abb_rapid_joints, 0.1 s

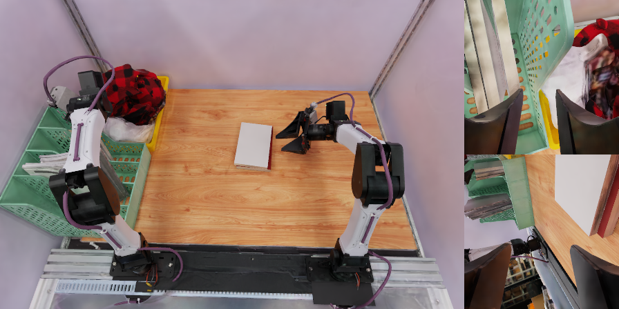R joints 1 113 75 -21 -64 36, 396 -141 133, 22 90 -38, -10 -36 -93, 66. L joints 15 97 92 -48 -36 -54, 388 489 224, 32 70 -64, 95 -23 22, 32. Camera -168 13 939, 53 2 -85, 3 -100 -1
T_ROB_R: MoveAbsJ [0.6,112.6,75.3,-20.7,-64.4,36.0], vmax, fine, tool0;
T_ROB_R: g_MoveTo 65.9;
T_ROB_L: MoveAbsJ [14.8,96.7,92.4,-48.2,-36.2,-54.3], vmax, fine, tool0;
T_ROB_L: g_MoveTo 31.7;

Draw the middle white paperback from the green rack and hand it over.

T_ROB_R: MoveAbsJ [0.5,111.6,77.0,-23.6,-63.6,34.4], vmax, fine, tool0;
T_ROB_R: g_MoveTo 66.3;
T_ROB_L: MoveAbsJ [17.6,90.2,79.9,-31.1,-25.2,-45.3], vmax, fine, tool0;
T_ROB_L: g_MoveTo 30.8;
